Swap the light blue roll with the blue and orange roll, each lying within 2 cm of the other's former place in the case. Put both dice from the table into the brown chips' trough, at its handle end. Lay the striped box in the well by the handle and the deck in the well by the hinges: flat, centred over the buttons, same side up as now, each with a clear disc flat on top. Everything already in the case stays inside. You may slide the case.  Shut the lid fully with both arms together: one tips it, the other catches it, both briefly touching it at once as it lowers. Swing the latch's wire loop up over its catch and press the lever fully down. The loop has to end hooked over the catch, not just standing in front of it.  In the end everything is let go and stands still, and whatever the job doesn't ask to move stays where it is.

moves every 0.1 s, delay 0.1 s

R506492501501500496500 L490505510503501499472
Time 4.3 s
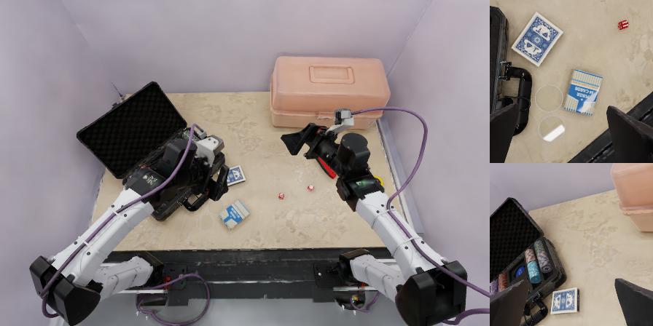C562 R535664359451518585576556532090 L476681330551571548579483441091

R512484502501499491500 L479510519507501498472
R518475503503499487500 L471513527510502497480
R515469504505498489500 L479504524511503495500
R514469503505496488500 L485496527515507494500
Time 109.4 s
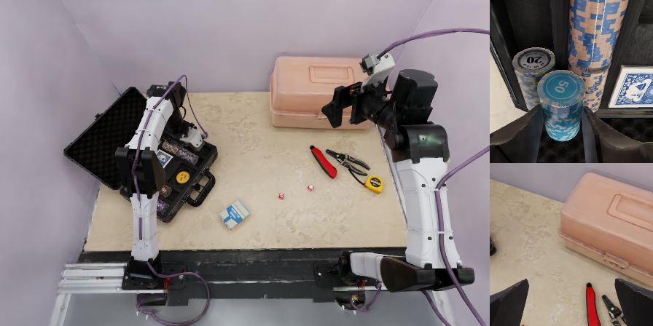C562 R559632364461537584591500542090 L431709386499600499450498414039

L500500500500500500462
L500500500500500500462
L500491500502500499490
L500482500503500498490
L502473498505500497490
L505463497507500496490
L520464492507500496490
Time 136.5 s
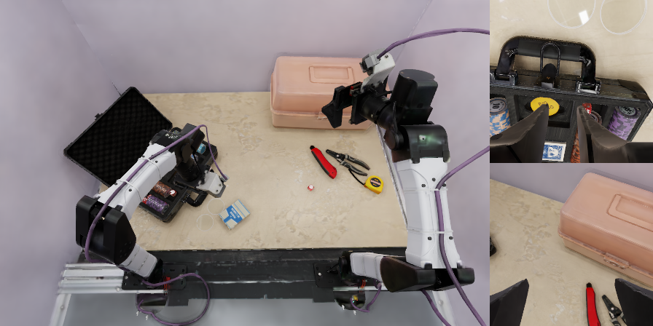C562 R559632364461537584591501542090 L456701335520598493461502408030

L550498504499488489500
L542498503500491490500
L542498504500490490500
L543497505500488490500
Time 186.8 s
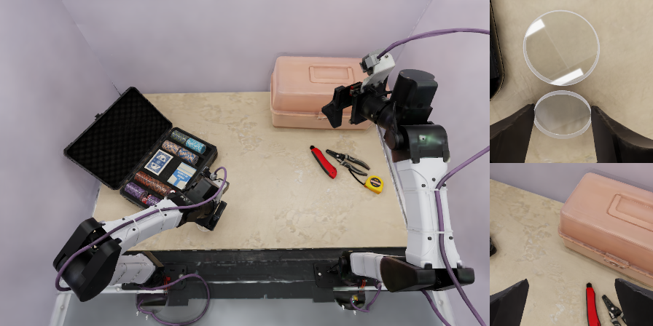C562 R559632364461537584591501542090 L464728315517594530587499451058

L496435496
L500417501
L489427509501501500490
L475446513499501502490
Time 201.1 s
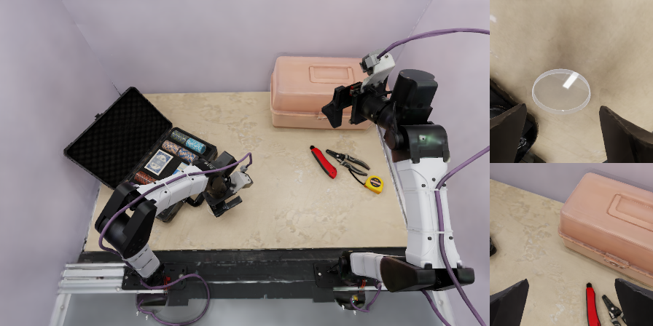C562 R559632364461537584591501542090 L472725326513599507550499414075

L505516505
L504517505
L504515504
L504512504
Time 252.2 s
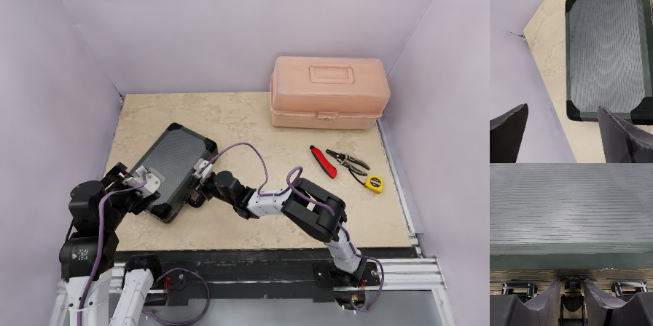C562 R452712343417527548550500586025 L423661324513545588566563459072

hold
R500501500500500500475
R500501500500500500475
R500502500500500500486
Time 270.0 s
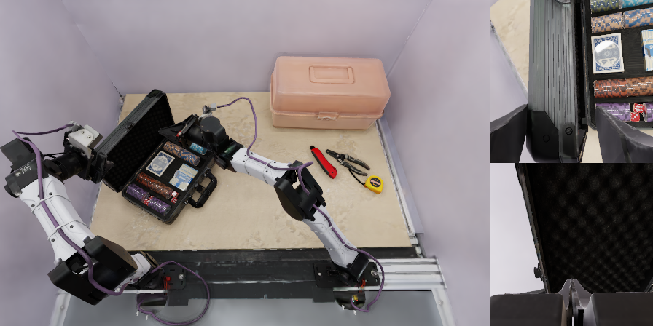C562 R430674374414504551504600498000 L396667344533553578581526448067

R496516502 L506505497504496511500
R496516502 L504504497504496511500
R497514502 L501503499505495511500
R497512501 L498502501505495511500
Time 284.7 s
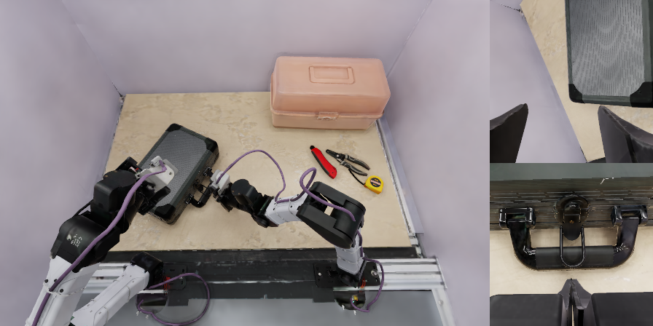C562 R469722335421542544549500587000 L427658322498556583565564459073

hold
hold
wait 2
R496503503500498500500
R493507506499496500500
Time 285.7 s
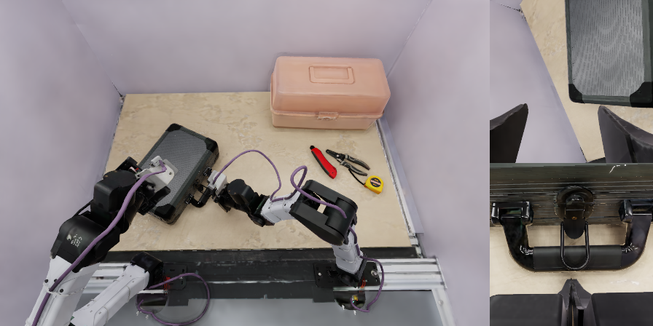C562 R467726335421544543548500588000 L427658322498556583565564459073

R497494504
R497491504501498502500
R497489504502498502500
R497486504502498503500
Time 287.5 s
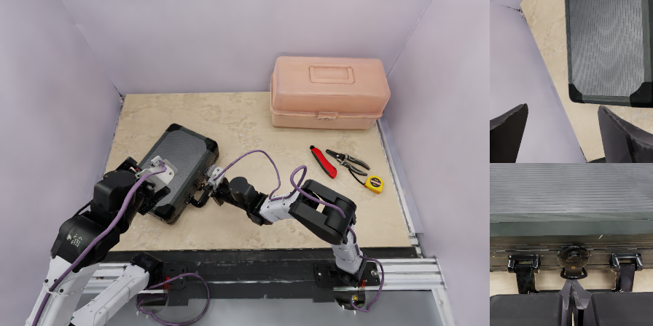C562 R460712339414522547548499588000 L427658322498556583565564459073

R490483507505499511500
R489483507505499510500
R492483506505499508500
R495483506504499507500
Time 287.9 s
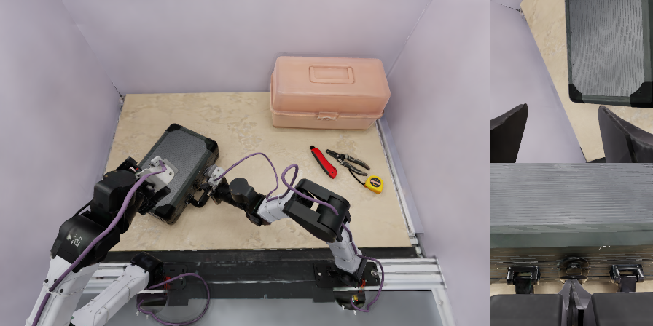C562 R458712341413516547548500588000 L427658322498556583565564459073

R497485505503499506500
R498486504503499505500
R497488503502498505500
R498489503502498504500
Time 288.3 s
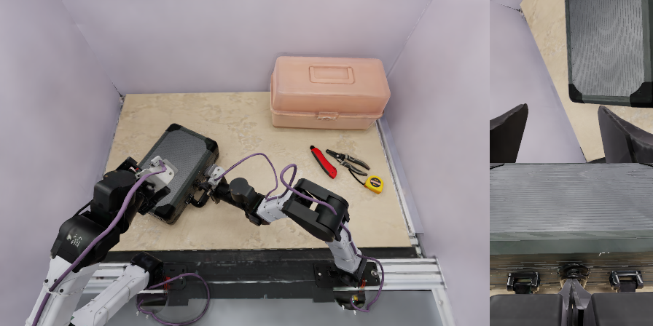C562 R457711341413514547548500588000 L427658322498556583565564459073

R498490502502499504500
R500493502
R501496503
R501499502
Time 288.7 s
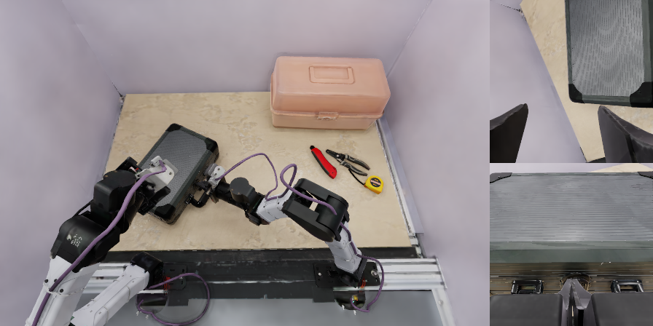C562 R456708341412510546546500589000 L427658322498556583565564459073

R501500502
hold
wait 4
R506500498500500499540
R511499496499500499540
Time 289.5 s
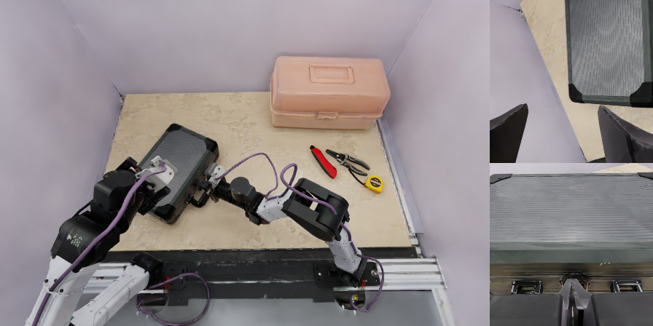C562 R456708341411510545545501589007 L427658322498556583565564459073

R513502496499501498540
R513506494499501497510
R509511493499500496506
R505514495499500496500
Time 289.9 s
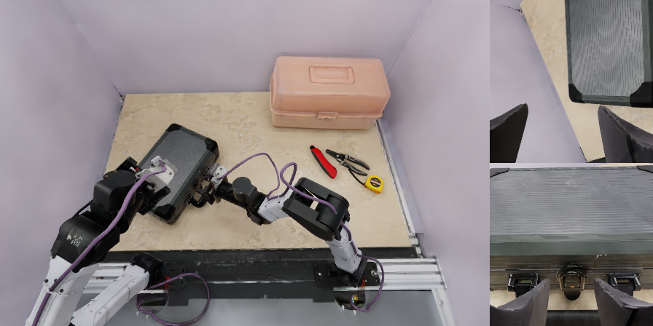C562 R458710341412512546546501589047 L427658322498556583565564459073

R504513495499500497500
R501517497499500496500
R499521497498500496500
R498522498498500495500
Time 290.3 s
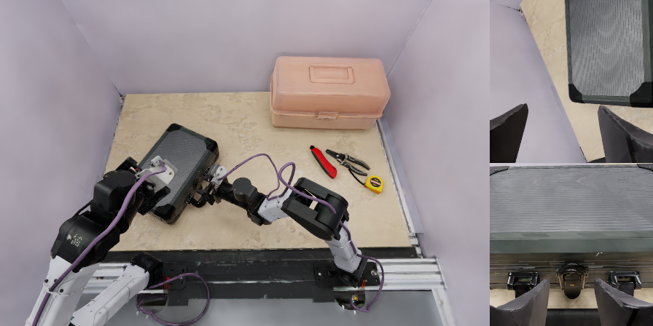C562 R458712341412513546546501589047 L427658322498556583565564459073

R498515498499500497500
R495507500
R493504501
R492504502
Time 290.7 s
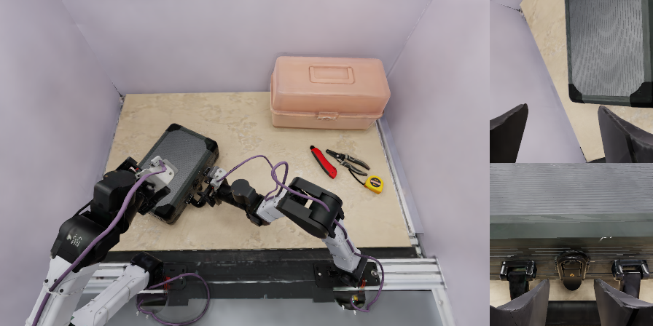C562 R457716342412515546546501589047 L427658322498556583565564459073

R494505500
R495505499501500499500
R494505500
R495504499
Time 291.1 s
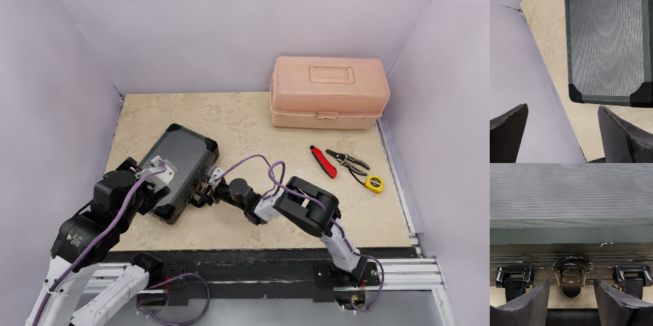C562 R456717343412514546546501589047 L427658322498556583565564459073

R496503498
R498502497
R498501497
R498502497
R498502497
R499502498
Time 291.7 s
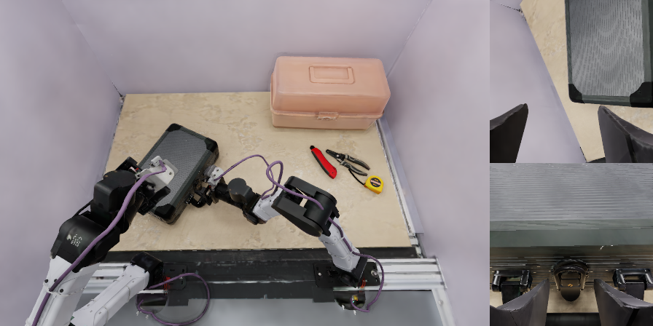C562 R455717343412514546547501588047 L427658322498556583565564459073

R499502498
R499502497
R499502497
R499502497
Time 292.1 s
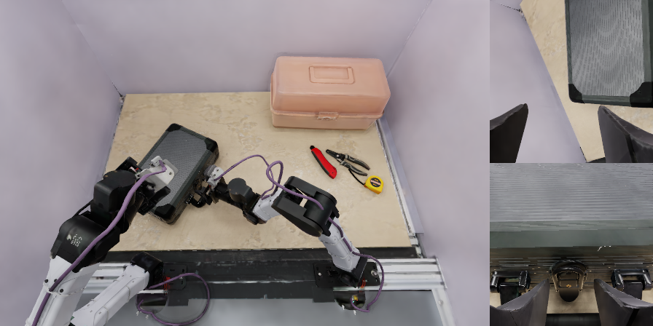C562 R455717343413514547547500588047 L427658322498556583565564459073

R500502498
R500502499
R500502499
R500502499
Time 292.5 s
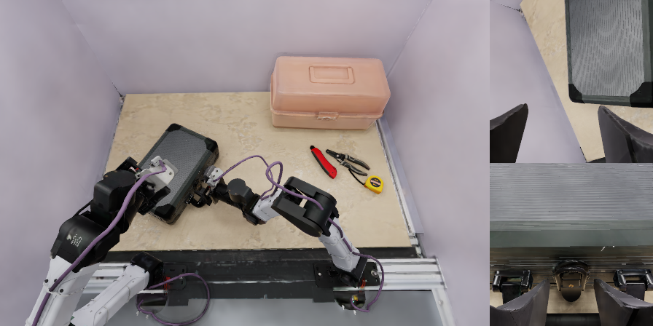C562 R455717343413514546547500588047 L427658322498556583565564459073

hold
hold
hold
hold
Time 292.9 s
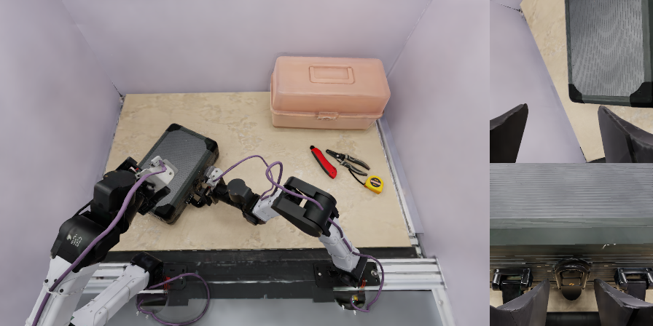C562 R455718343413515546547500588047 L427658322498556583565564459073

hold
R500499500500500501470
R500499500500500501470
R500499500500500501478
R501499501500500501491
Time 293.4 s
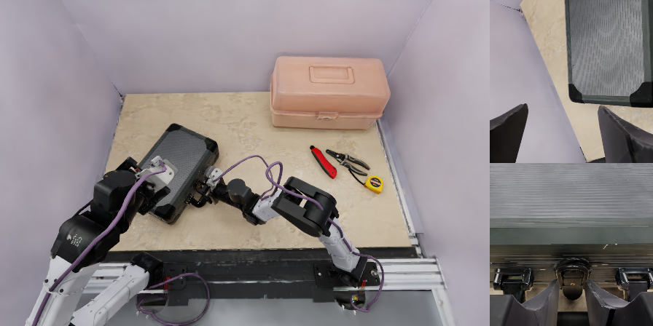C562 R455718343412515546546500589027 L427658322498556583565564459073

R501499501500500501491
R501500501500500501491
R500499500
R500499501
R504498498
R507496496
R507493496
R508490496
R506489497
R505489497
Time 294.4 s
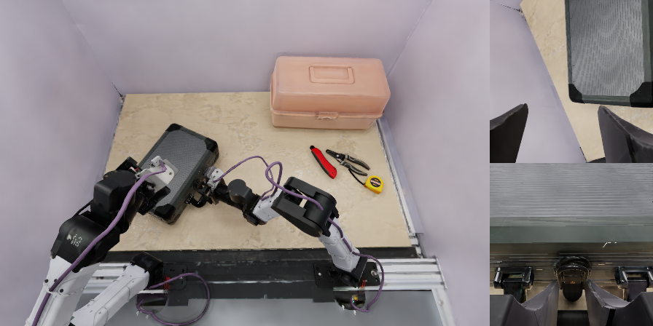C562 R455718342412514546547500589027 L427658322498556583565564459073

R504489498496500494490
R503488499493500488490
R501489500490500482490
R499490501488500478490
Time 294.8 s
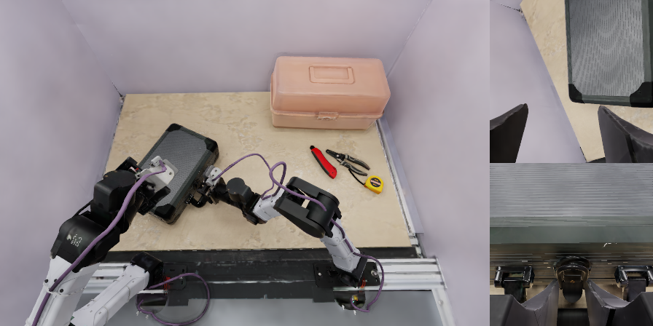C562 R455718342414523545547500589027 L427658322498556583565564459073

R498490502488500478490
R499490501488500478490
R502490500492501485490
R504491498495501491490
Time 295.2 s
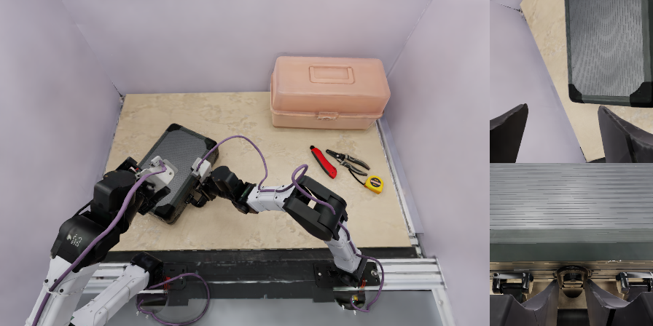C562 R454718343421546541546501589027 L427658322498556583565564459073

R504492498499500496490
R505495497
R507497497
R507498496
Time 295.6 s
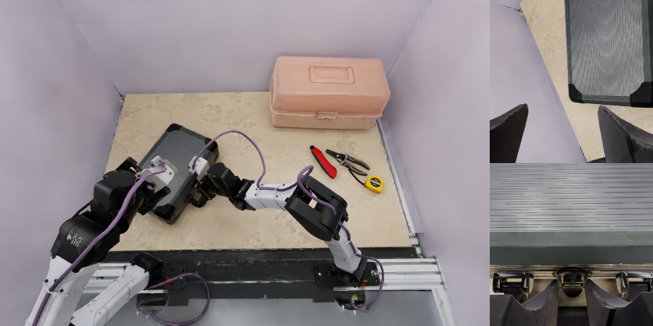C562 R454718343422548540546501589027 L427658322498556583565564459073

R507498496
R507498496
R507498496
R507498496
R507498496
R507498497
R506498497
R504499498
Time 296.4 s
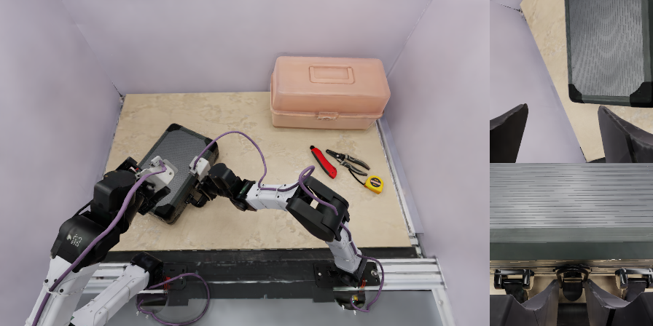C562 R455718342422548541546501589027 L427658322498556583565564459073

R502501499
R502502499
R502502499
R502501499
R502502499
R502501499
R502502499
R502502499
R502502499
R502501499
R501504500
R501506500
R499506500500500501490
R498507501501500502490
R497507502502500505490
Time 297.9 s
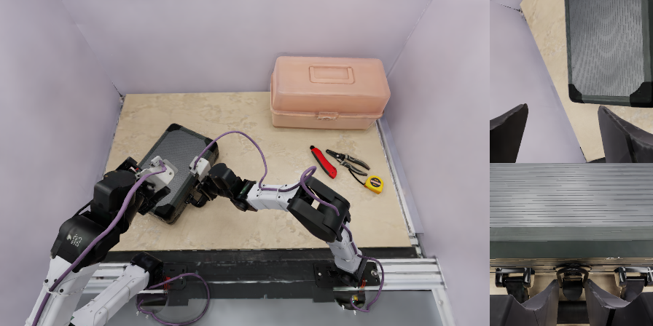C562 R455717342422547541546500589027 L427658322498556583565564459073

R496506503504500507490
R496506503503500507490
R495506503502500505490
R495506503501500504490
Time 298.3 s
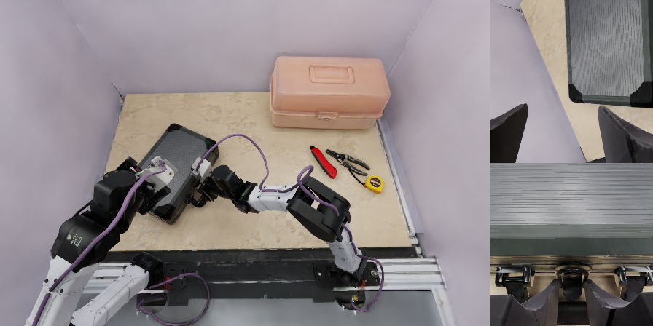C562 R455717342420544542546500589027 L427658322498556583565564459073

R495506503501500503490
R495506503501500503490
R495507503501500503490
R495506503501500503490
R495506503
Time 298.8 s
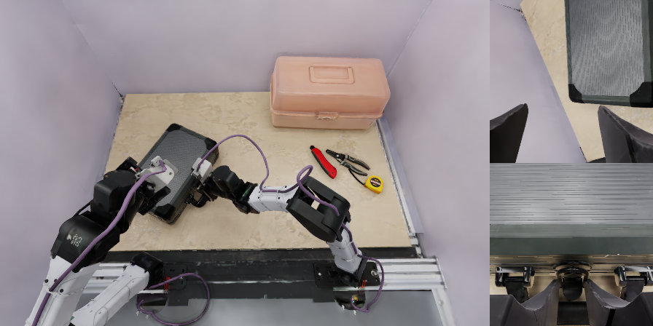C562 R455718342420543542546500589027 L427658322498556583565564459073

R495505502
R497504502
R499503501
R500503500
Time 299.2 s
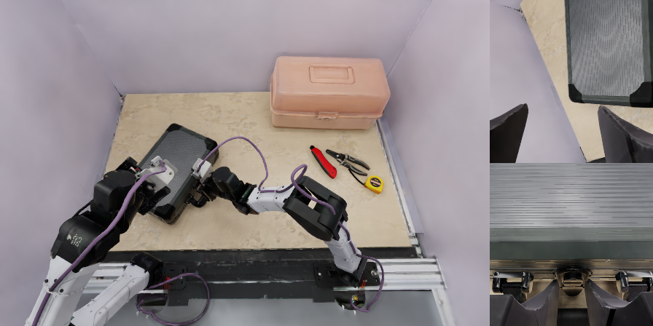C562 R454718343419540543546500589027 L427658322498556583565564459073

R500503500
R501503500
R500503500
R500503500
R500503500
R500503500
R500503500
R500502500
R500503500499500499516
R500503500499500499516
R501502500499500499514
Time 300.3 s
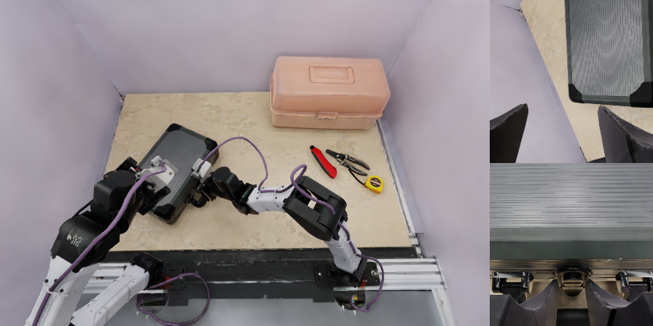C562 R454721343420542542546500589041 L427658322498556583565564459073

R500493500
R499486501
R498486501
R498486501
R502486499502500504500
R506485498503500506500
R507486497503500507500
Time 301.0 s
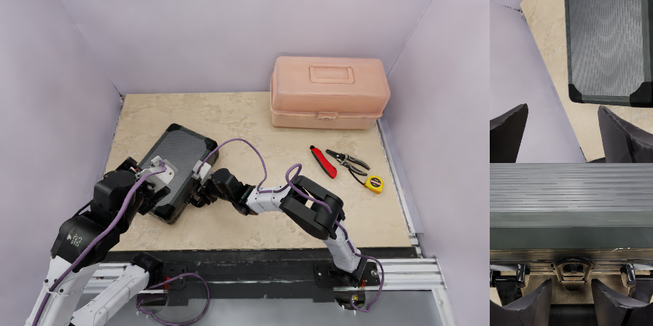C562 R455722342420543542546500589042 L427658322498556583565564459073

R508489496503500506500
R505490496503500505500
R506492495502500504500
R508494495502500504500
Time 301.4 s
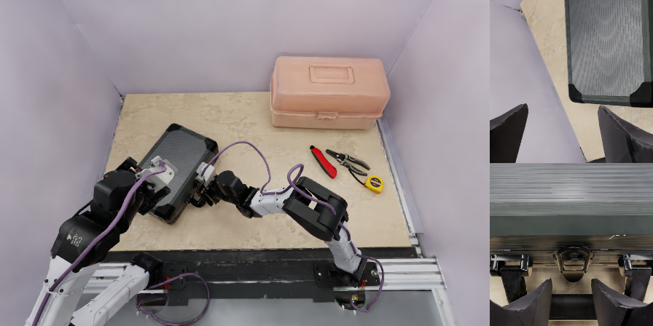C562 R457721341419540543546500589042 L427658322498556583565564459073

R507495496501500503500
R505496497
R503497498
R502497498
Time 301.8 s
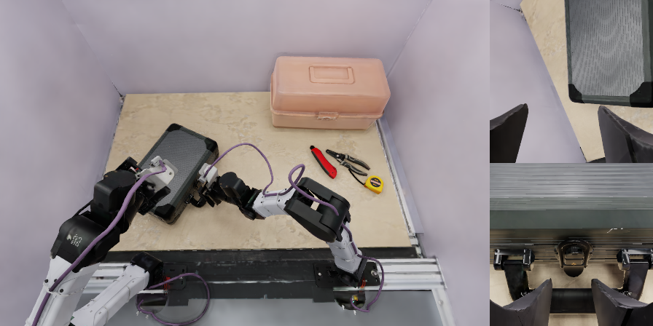C562 R458721340418539543547499589042 L427658322498556583565564459073

R502497498
R502497499
R501498499
hold
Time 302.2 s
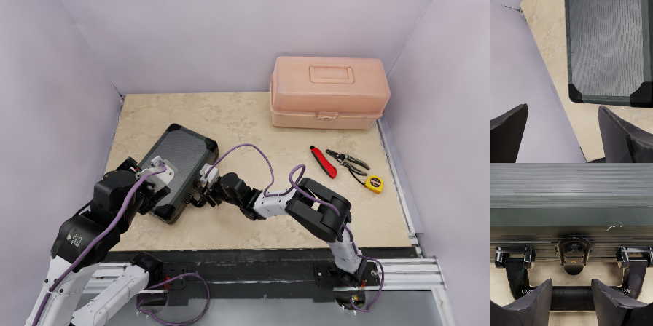C562 R459720340418538543547499589042 L427658322498556583565564459073

hold
hold
R499500500500500501460
R499501500500500501460
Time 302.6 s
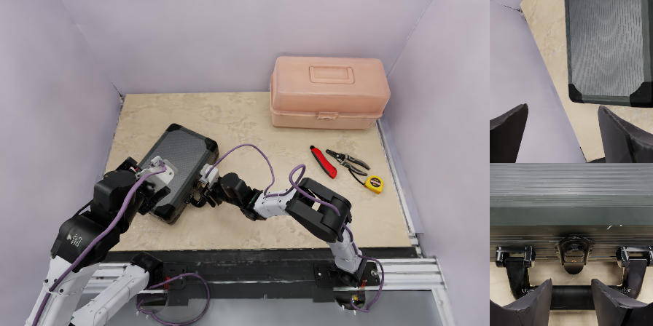C562 R459720340418538543546500589028 L427658322498556583565564459073

R498502501500500501472
R497504502
R495505503
R493506504
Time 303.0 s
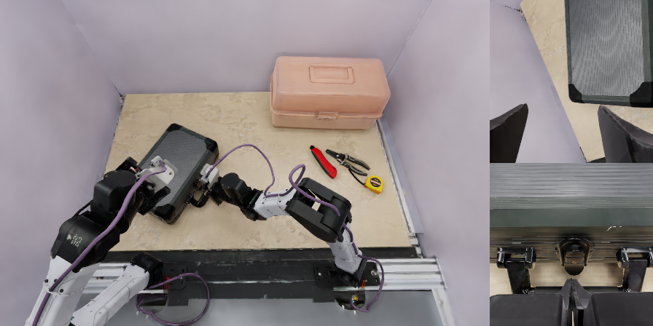C562 R459720340418537543546500589000 L427658322498556583565564459073

R492506505
R491506505
R490506506
R490507506
R491509505
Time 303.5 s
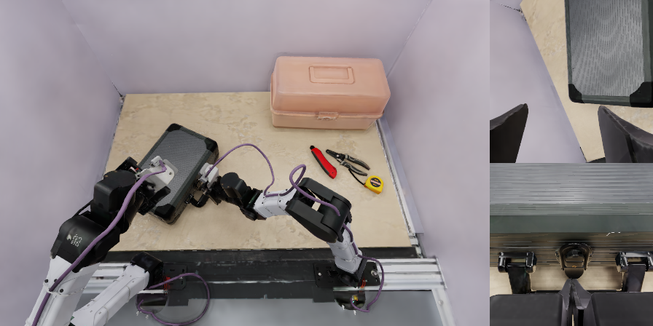C562 R458718341417535544547500589000 L427658322498556583565564459073

R493512504
R494514503
R494514503
R494514503
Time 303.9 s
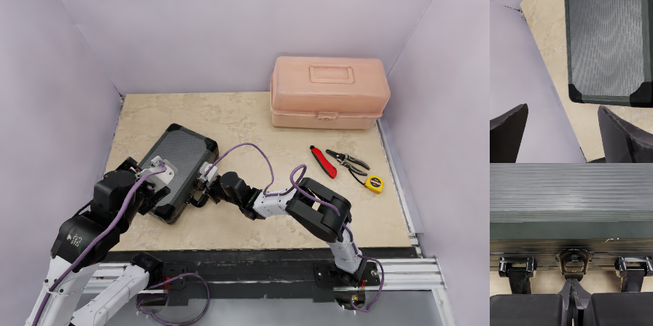C562 R457718341417535544547500589000 L427658322498556583565564459073

R496513502
R498508500
R499502500
hold
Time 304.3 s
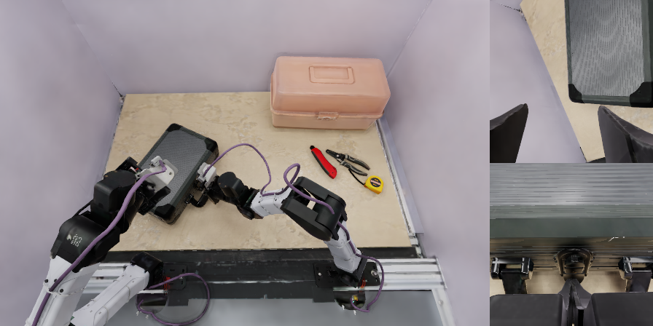C562 R456721341418536543547500589000 L427658322498556583565564459073

hold
R504497497500500499540
R509492495500500499540
R517483492503501505540
R524474489506501510522
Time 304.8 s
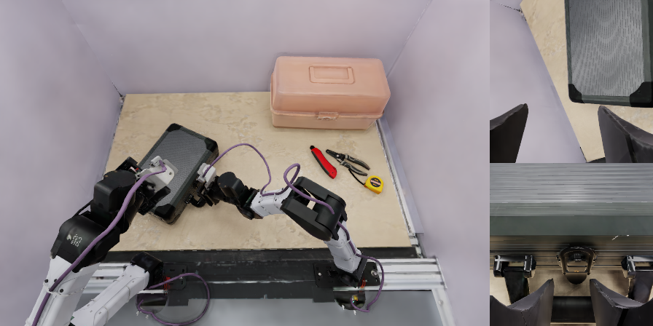C562 R457721341417537542546501589041 L427658322498556583565564459073

R528468487509501515518
R526466489511501518510
R517469495509501516500
R509468499508501513500
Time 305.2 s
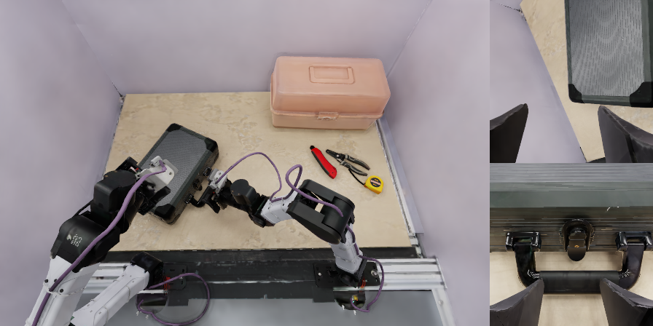C562 R464720336415528544546500589059 L427658322498556583565564459073

R503468502506500511500
R503473501505500508500
R504478499504500506500
R505481499503500505500
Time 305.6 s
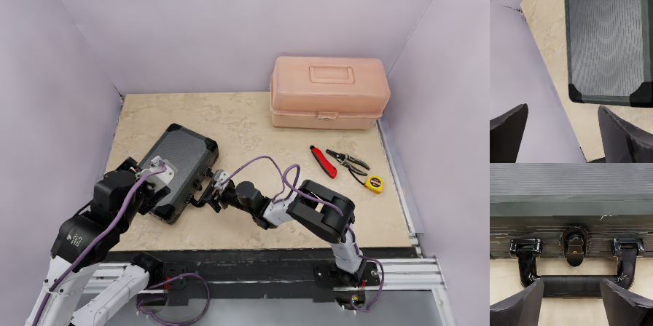C562 R464716337413521545546500589060 L427658322498556583565564459073

R505484499503500504500
R503488500502500503500
R502496500
R501502499
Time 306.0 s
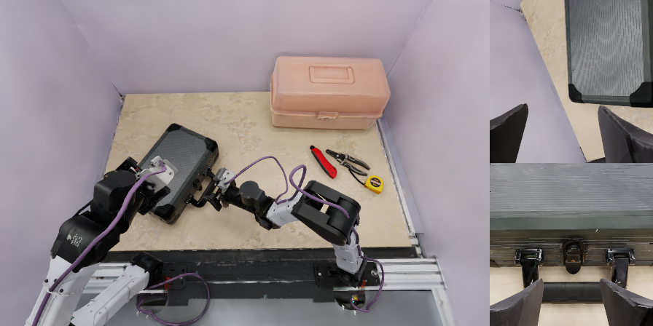C562 R465710337412515546546500589060 L427658322498556583565564459073

R501506499
R500505499
R500504499
R500504500
R500504500
R500504500
R500504499
R500504500
R500504500
R500504500
R500504500
R500504500
R500504500
R500503500
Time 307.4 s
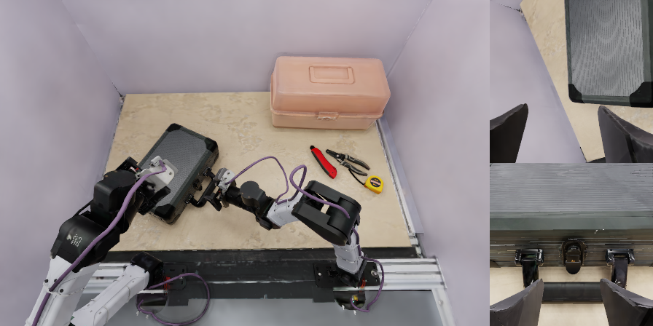C562 R465711337412516546546500589060 L427658322498556583565564459073

R500503500
R500502500
hold
hold
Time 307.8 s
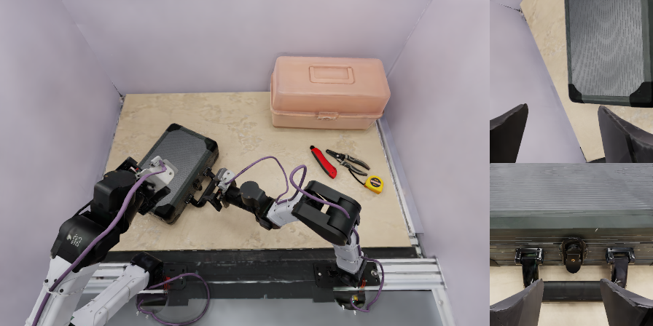C562 R465711337413516546546500589060 L427658322498556583565564459073

done
